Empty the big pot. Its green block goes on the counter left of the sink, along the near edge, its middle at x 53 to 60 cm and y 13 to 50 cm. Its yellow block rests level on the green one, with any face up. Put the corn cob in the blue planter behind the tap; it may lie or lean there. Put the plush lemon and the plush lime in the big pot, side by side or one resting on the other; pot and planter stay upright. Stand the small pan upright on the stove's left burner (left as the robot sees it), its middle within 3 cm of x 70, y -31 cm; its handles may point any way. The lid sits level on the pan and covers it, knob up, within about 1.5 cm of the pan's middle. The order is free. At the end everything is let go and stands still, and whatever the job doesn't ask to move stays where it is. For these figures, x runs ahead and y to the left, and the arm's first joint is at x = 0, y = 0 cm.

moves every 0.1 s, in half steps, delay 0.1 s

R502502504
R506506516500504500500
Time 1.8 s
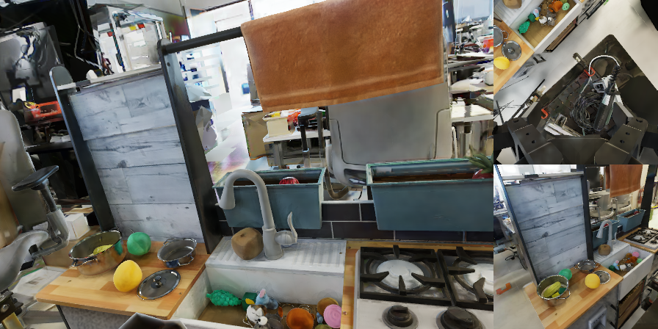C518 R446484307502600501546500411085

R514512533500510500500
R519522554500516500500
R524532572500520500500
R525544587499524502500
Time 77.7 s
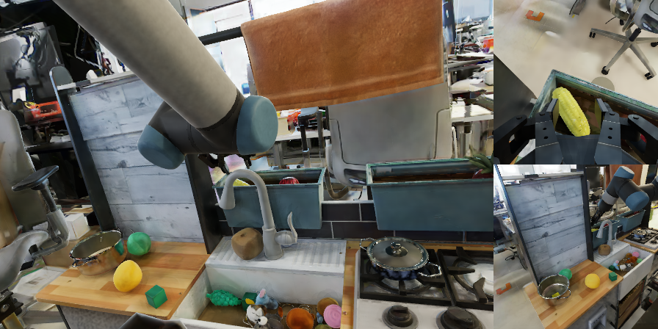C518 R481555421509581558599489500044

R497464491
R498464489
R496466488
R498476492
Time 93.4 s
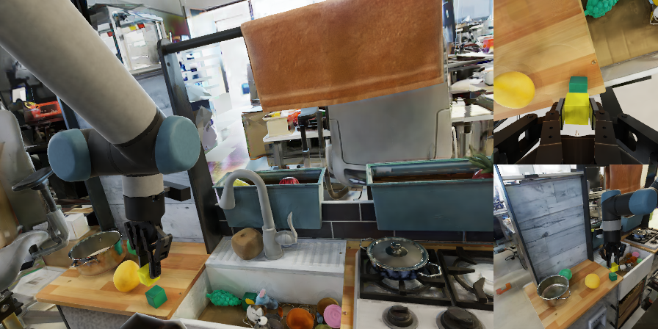C518 R432586373482598488578507438027

R502516501
R502514501
R502514501
R500514500
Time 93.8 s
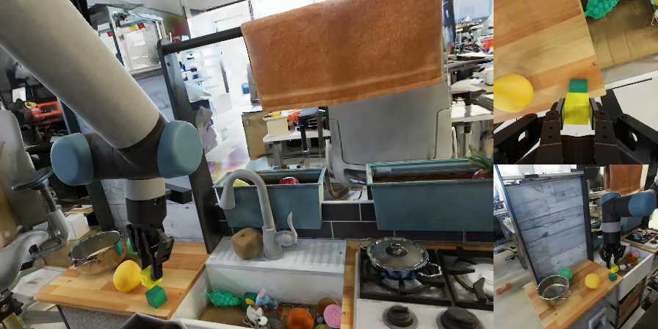C518 R432588374482598488578507438027

R500514500
R500512500
R500512500
R500512500
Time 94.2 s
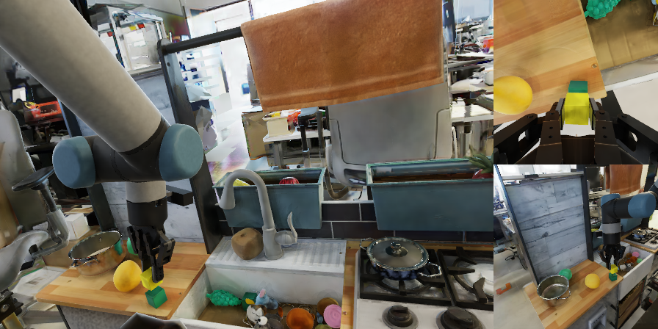C518 R432589374482598488578507438027

R500512500
R500512500
R500512500
R500512500
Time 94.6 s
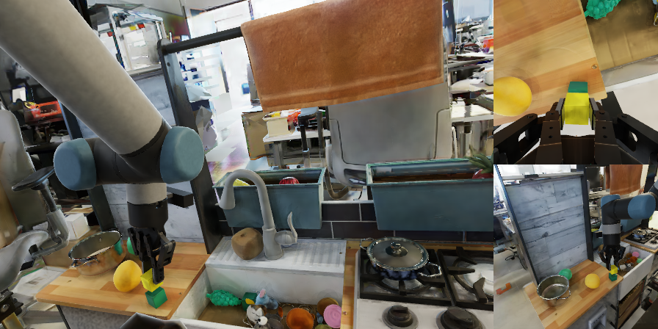C518 R432590374482598488578507438027

R500512500
R500512500
R500512500
R500510500
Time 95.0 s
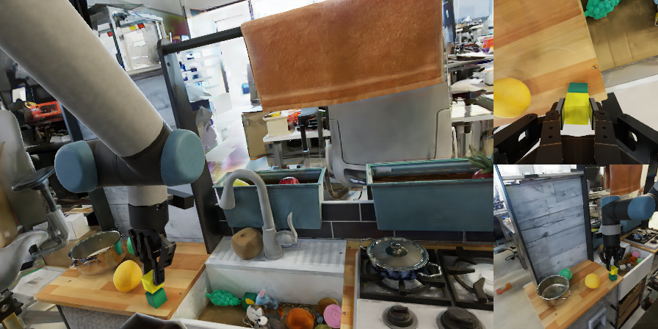C518 R432591374482598488578507438027

R500508500
R500508500
R500508500
R500506500
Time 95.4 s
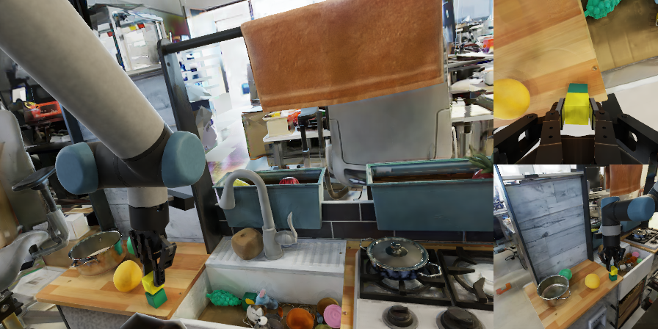C518 R432592374482598488578507438027

hold
hold
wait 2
R500500500500500500540
R500498500500500500540
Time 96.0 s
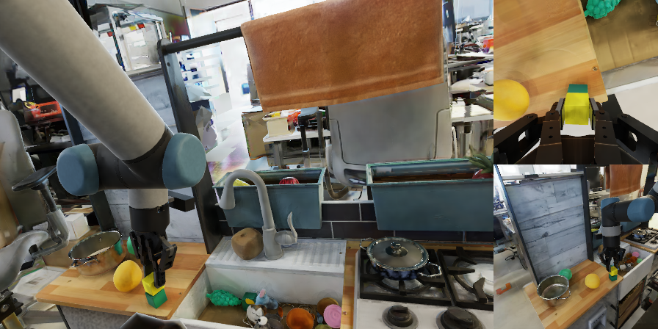C518 R432592374482598488578507438027

R500498500500500500540
R498498499500500500540
R500490500500500500533
R500480500500500500520
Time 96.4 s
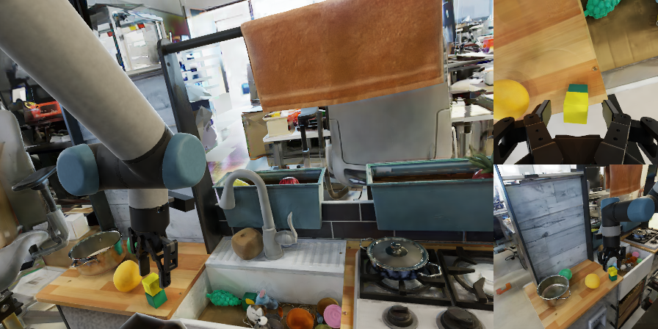C518 R432592374482598488578507438068

R500472500500500500507
R500466500
R500466500
R498464499
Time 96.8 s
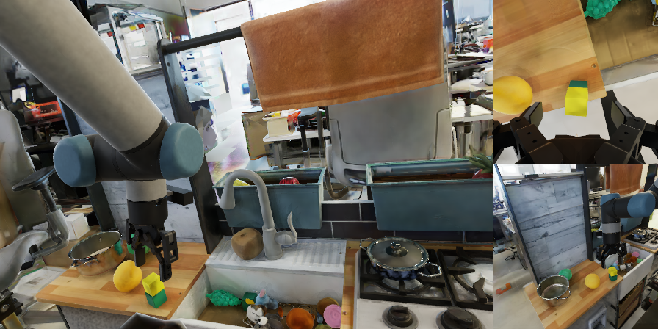C518 R432588374482598488578507438082

R498476499
R498486499
R499496497
R498496499
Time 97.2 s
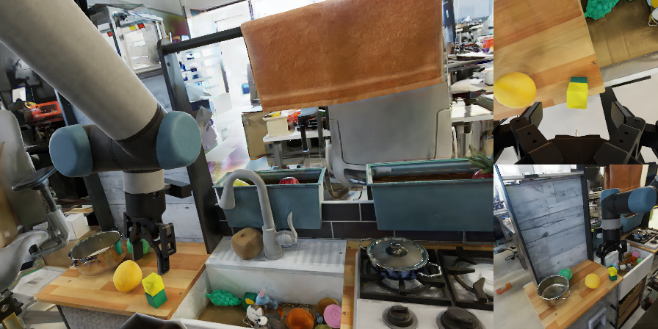C518 R432585374482598488578507438082

hold
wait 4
R498502511502500497500
R488506543510506490500
R472512587520514482500
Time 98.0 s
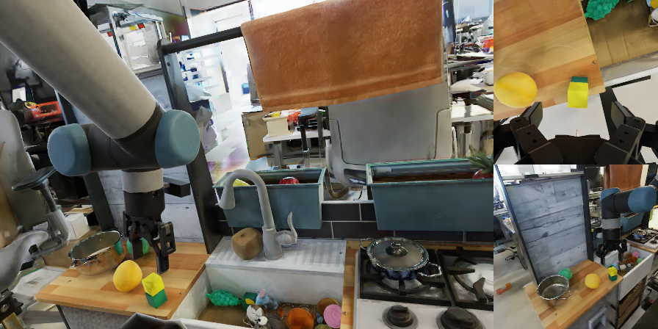C518 R432584375483598489578506438082

R453516626529524476500
R433514648536528476500
R415508653543532479500
R401502646546532485500
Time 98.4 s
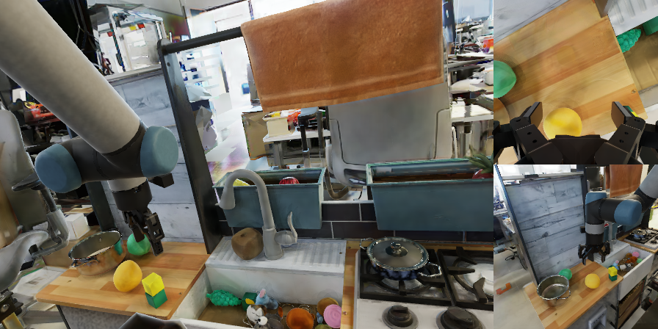C518 R423586398497600510569509428082

R400498623544530492500
R412496595536524498500
R440498556522514500500
R471502524509506501500
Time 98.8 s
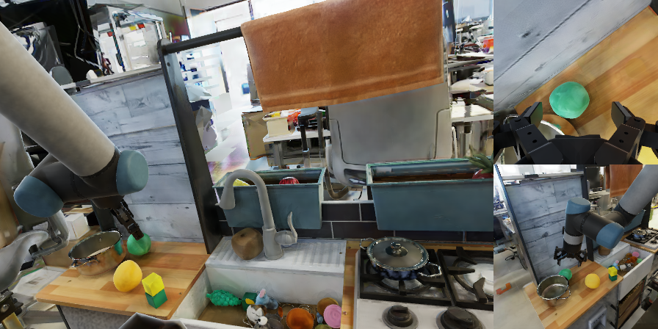C518 R406584419506594535557525422082

R492506504
R498508499
R498510499
R498510499
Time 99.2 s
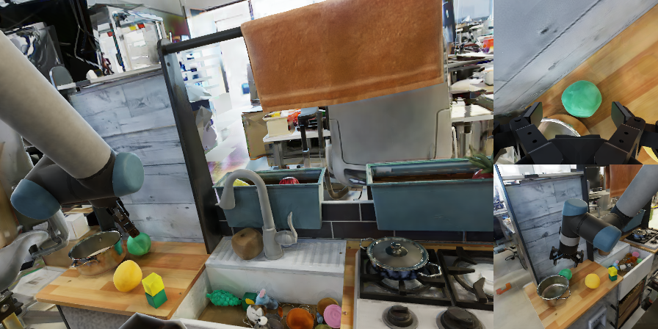C518 R404583421507593537556527421082

R498506499
hold
hold
R501530506498502499500
R504586515496508499500
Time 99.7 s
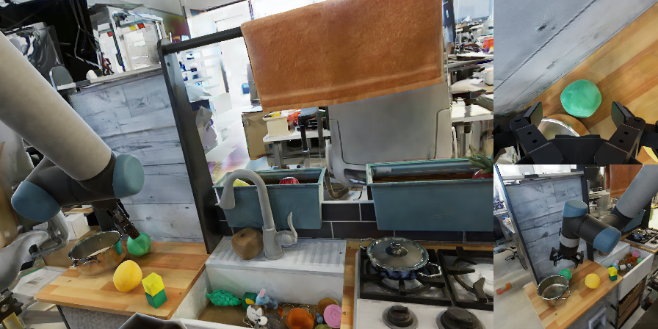C518 R404585421507593537555527421082

R503608517496510499500
R502570511497506501500
R501520503
hold
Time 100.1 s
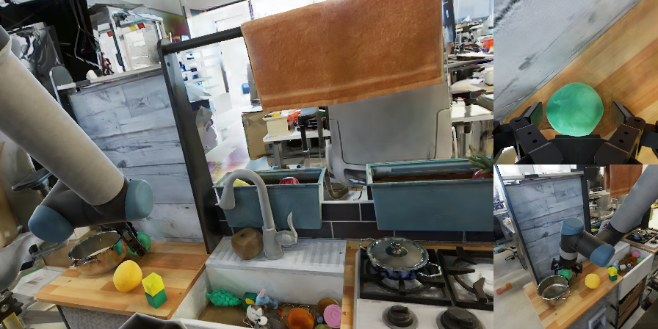C518 R404599423508594534552525419082

hold
hold
R502498501500500500460
R502498501500500500460
R502498501500500500460
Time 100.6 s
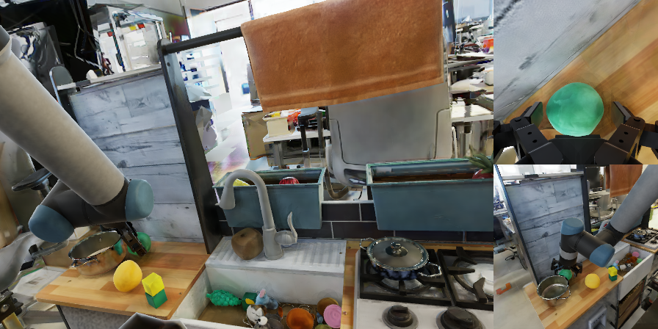C518 R404599423508594534552525419073

R502498501500500500460
R502496501500500500460
R500496500500500500460
R500492500501500498460
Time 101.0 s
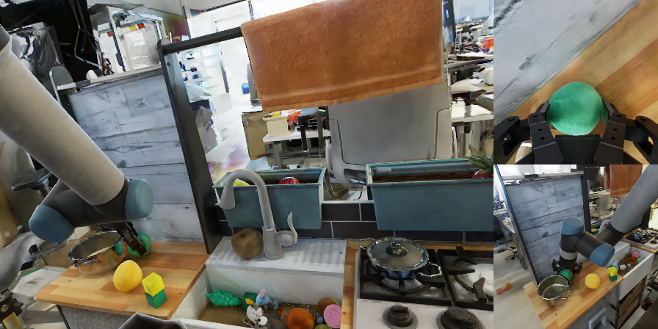C518 R404599424508594534552525419055

R500490500
R500478500
R498470499
R497464498
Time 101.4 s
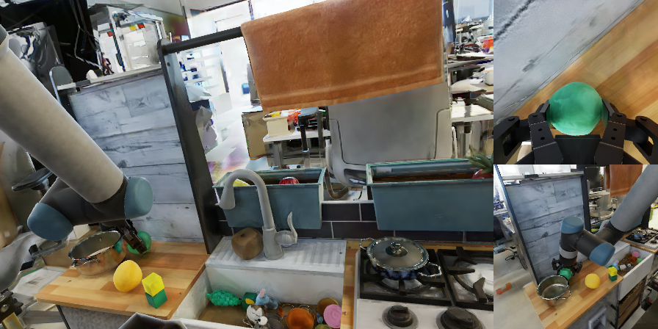C518 R405597424509593535552525419055

R497466498
R497466498
R498466496
R496466495
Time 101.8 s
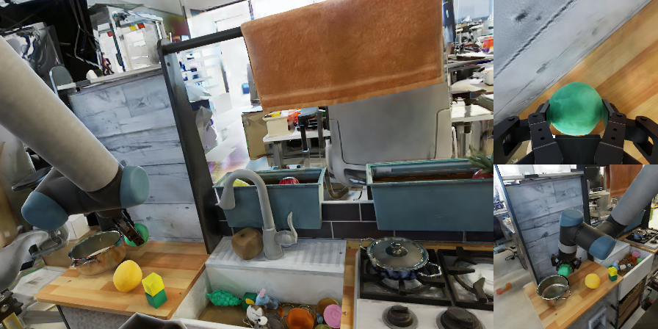C518 R405591423509593535552525419055

R496466495
R497466498
R497464498
R497464498
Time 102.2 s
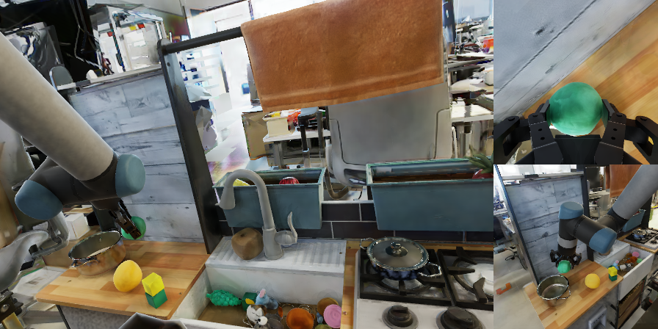C518 R404585423509593535552525419055

R496466495
R497478498
R497490498
R497498498
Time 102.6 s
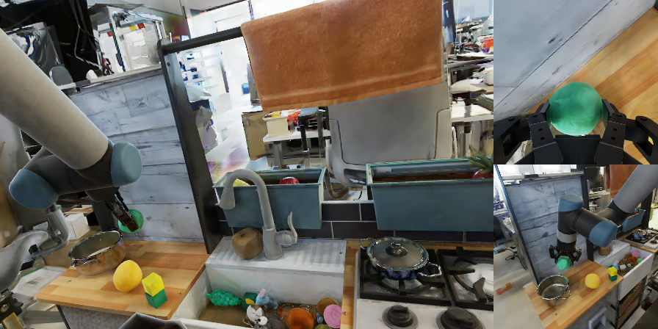C518 R404580423509593535552525419055

R497498498
R497498498
R497496501
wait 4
R460504499497500512490
R371508494490496537490
R294506486482496558490
R309500482481496553490
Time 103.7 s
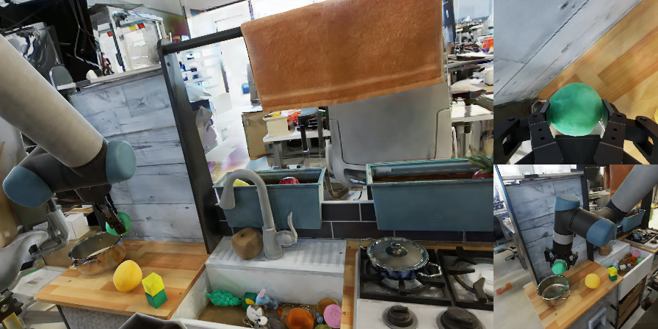C518 R390581422496595531550529418055

R398502486489498527490
R473506494496500507490
R501508498
R499508497
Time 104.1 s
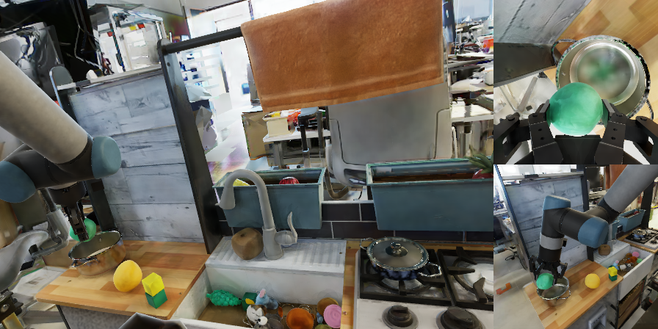C518 R372580420479594525545532417055

R501508498
R501508498
R501506498
hold
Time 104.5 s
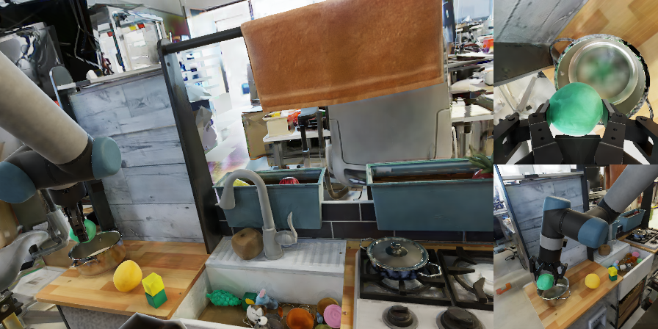C518 R372580420479595525545532417055

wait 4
R502510501
R502518501
R500520500
R500516500
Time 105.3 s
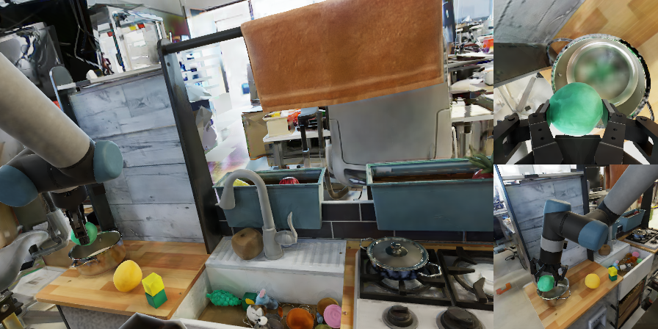C518 R372583420479595525545532416055

R499514502
R499516502
R499514502
R500512500
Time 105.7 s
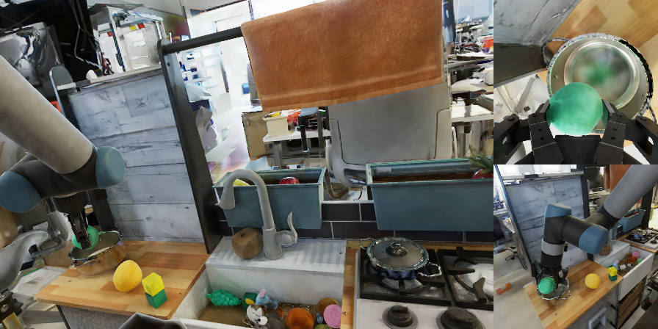C518 R372586420479595525545532416055

R499510502
R499510502
R499510502
R500508500
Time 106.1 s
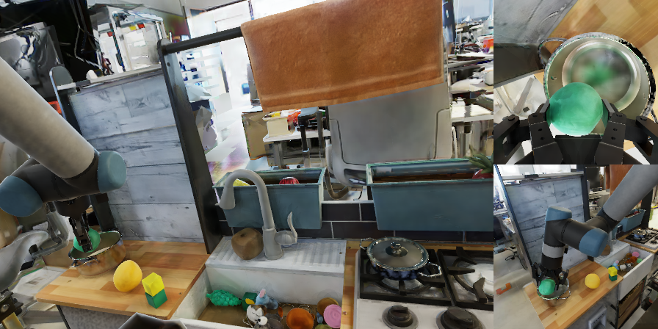C518 R372588420479595525545532416055

R500506500
R500506500
R500506500
R500506500
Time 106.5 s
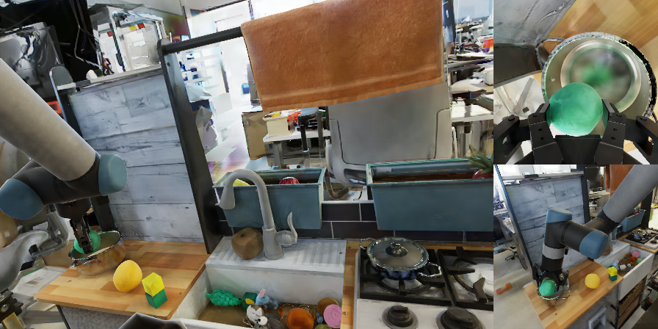C518 R372589420479595525545532416055

R499504502
R499506502
R499506502
R500506500
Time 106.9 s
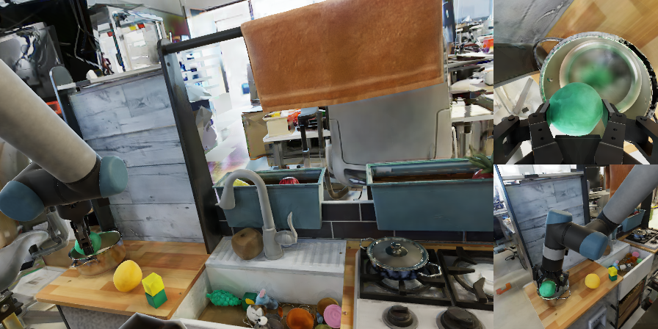C518 R372590420479595525545532416055

R499504502
R499504502
R499504502
R500504500
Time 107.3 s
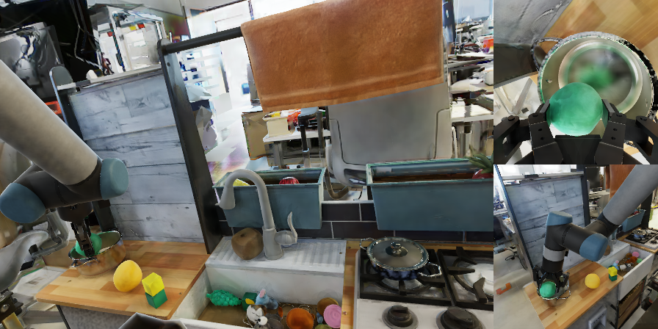C518 R372591420479595525545532416055

R500504500
hold
hold
hold
